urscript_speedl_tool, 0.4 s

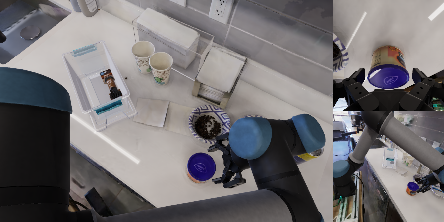R 143 651 147, -50 86 -4, 6 -1 -100, 85. Camera 725, 0 89 45, 100 0 0

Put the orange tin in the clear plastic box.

speedl(in_tool([0.000, 0.000, 0.064, 0.00, 0.00, 0.00]), a=5)
rq_move(0)
